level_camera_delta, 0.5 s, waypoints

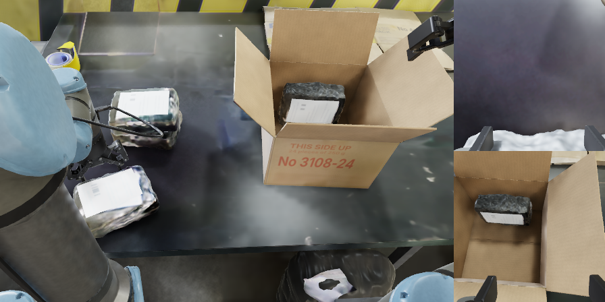R 384 339 515, -1 88 48, 100 -2 4, 87. L -309 728 507, 1 100 -2, 89 0 45, 87. Camera 761, 2 77 64, 100 -3 0

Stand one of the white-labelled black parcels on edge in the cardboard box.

L509500468500490500501
